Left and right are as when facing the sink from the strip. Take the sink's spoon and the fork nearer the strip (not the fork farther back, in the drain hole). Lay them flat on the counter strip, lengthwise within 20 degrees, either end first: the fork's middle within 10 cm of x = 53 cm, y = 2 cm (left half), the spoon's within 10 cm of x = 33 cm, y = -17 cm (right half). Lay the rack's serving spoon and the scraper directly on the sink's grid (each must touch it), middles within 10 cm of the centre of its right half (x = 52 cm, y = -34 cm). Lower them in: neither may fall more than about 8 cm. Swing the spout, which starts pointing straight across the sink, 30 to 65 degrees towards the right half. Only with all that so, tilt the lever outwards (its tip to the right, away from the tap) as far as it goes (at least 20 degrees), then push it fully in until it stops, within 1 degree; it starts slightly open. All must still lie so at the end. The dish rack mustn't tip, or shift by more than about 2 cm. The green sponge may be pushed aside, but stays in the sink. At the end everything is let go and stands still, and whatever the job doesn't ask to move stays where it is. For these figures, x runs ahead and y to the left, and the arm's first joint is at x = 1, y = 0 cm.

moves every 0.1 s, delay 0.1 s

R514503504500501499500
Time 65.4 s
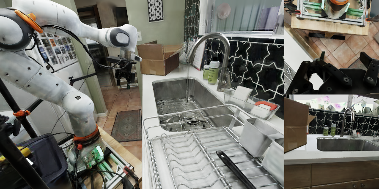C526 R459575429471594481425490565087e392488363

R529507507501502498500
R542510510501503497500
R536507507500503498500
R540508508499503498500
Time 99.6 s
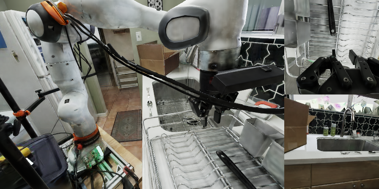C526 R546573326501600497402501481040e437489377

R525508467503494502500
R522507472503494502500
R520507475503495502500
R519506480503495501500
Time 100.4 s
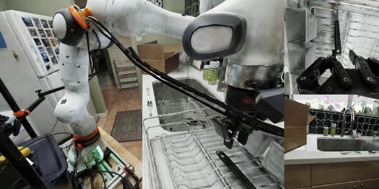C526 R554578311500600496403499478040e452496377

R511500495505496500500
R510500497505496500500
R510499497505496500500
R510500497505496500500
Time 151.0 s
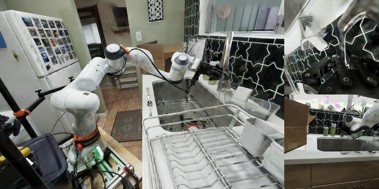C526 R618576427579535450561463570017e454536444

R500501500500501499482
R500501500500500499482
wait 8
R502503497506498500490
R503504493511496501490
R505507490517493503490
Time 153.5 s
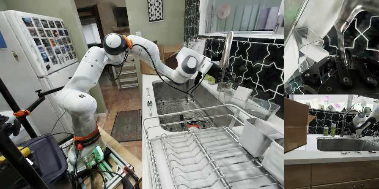C526 R622579422583552481552441562019e461520426

R496508494504499500490
R496508494503499500490
R496508494503499500490
R496508494503499500490
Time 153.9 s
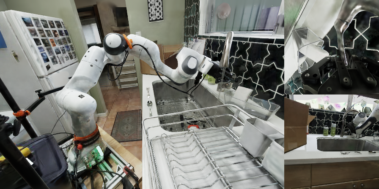C526 R622579422583552481551440562019e461520427

R496508494503499500490
R494505497497503500490
R492501501490507501490
R490498505483510499490
R489495509478512497490
R489493514476512495490
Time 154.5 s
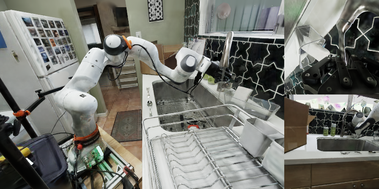C526 R621578423581548467556450566018e458526434

R489494514477512495490
R491496511482509496490
R492497510484507496490
R493498510486506497490
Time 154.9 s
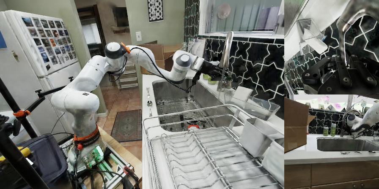C526 R619576426580538453560459569017e455535443

R493498510486506497490
R493499508489505497490
R493499508489505497490
R493500509488505497490
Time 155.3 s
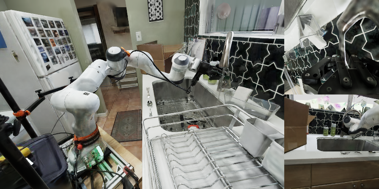C526 R618575428577529444563466570017e454542446

R494500508490504498490
R495500506493503499490
R495500507496501499490
R495500507
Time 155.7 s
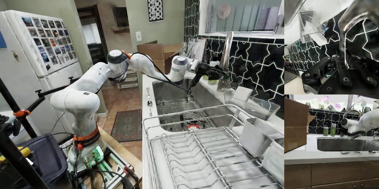C526 R618575428576525440565469569017e454545447

R496500507
R496500507
R496500507
R496500507
R496500507
R496500506499499501527
R496500506500498501527
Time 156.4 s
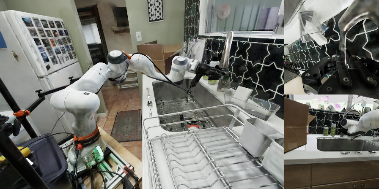C526 R618575429576525440565469569021e454546448

R496501505501498501527
R497498502502498501519
R498496496502498501510
R499495492503498501500
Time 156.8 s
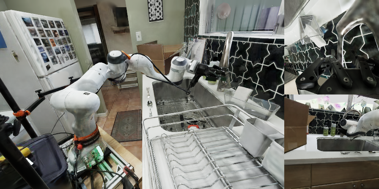C526 R617577431576525441564469570045e453546448

R490491499503498501500
R479487507503498501500
R468481515503499501500
R462476518
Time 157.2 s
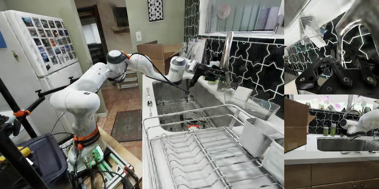C526 R615576434577526442563468570045e451545450

R463477514
R466479507
R471482501
R476483497
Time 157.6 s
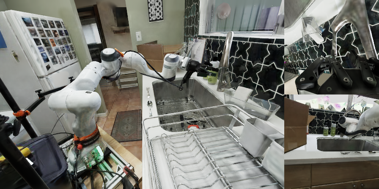C526 R605570443578526443562467571045e442541453

R480485495
R483487493
R485488493
R486489493
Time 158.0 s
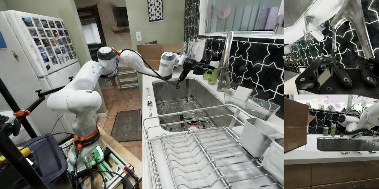C526 R602568444578526443563467571045e438539454

R487489493
R487489493
R487489493
R489490491
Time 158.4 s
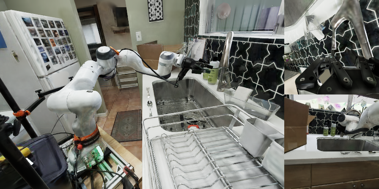C526 R600567446578526443563467571045e436538454

R491492490
R493493488
R494494488
R494494488
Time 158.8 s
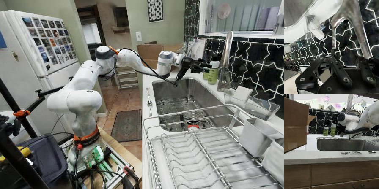C526 R600566446578526443563467570045e435537454

R494493489
R494494491
R495496494
R497499498
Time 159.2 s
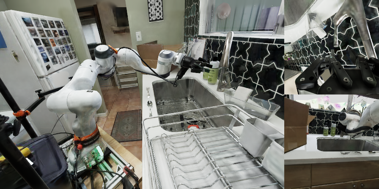C526 R598564443577527442564467569045e435535454

hold
R500502501
R502502501
R502502501
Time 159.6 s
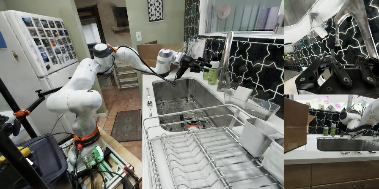C526 R597564443577528442564467569045e434534453

R503501501
R503501501
R503501501
R503501501
R503501501
R503501501
R503501501
R503500501
R502500501
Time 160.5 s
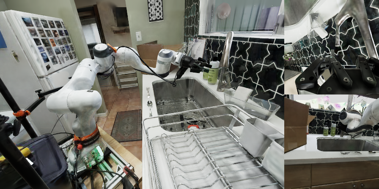C526 R598565443577528442564468570045e434534453

R502499501
R502499501
R501499501
hold
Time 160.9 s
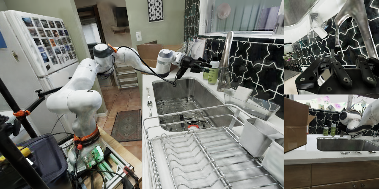C526 R598565443577528443564468570045e434534453

hold
hold
hold
hold
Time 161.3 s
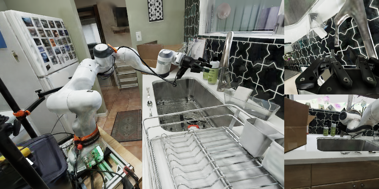C526 R598565443577528443564468570045e434534453

hold
hold
hold
hold
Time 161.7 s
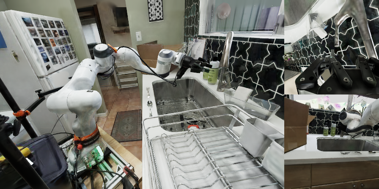C526 R598565443577528443564468570045e434534453

hold
hold
hold
hold
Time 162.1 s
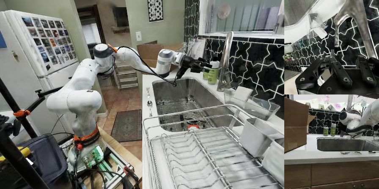C526 R598565443577528443564467570045e434534453

done
